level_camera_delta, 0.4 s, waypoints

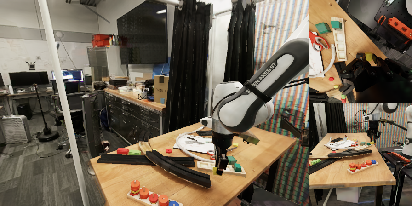R 248 410 517, 0 100 -2, -21 -1 -98, 26. Camera 512, -1 25 97, 100 2 0

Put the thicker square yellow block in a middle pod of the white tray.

R592511584502503500474
